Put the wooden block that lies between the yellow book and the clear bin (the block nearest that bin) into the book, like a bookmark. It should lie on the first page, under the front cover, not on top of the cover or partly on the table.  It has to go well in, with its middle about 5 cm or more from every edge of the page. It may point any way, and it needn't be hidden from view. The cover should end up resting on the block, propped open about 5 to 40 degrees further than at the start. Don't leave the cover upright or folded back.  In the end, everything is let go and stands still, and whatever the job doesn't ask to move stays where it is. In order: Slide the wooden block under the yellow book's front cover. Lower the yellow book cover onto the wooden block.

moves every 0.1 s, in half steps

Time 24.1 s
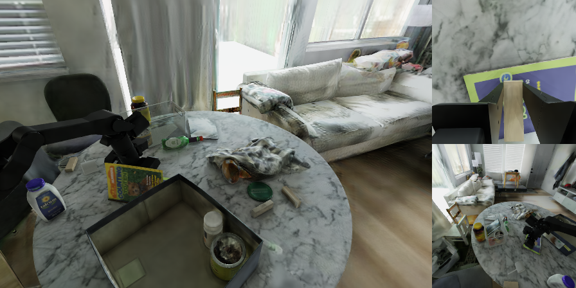C535 R432633390512598516594494467021

R500506500
R500508500
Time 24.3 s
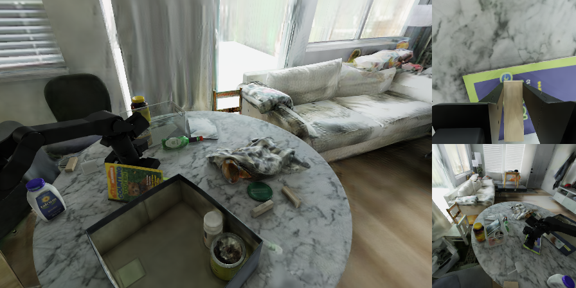C535 R432634390512598516594494467021

R500508500
R499510497
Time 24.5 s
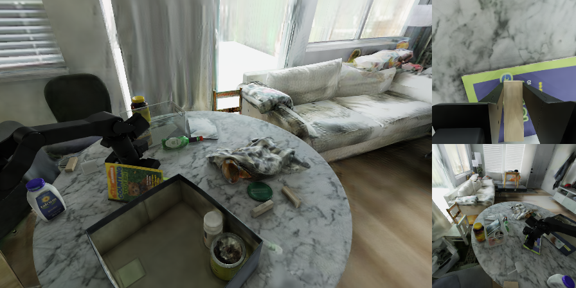C535 R432635390512598516594494467021

R500508500
R500504500
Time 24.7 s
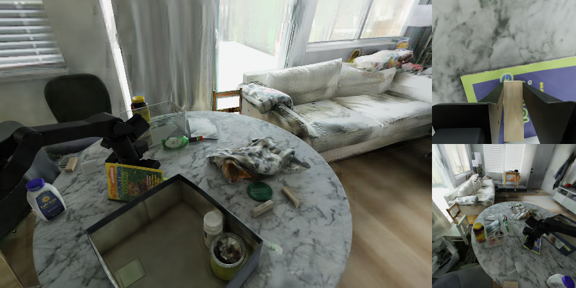C535 R432635390512598516594494467021

hold
hold
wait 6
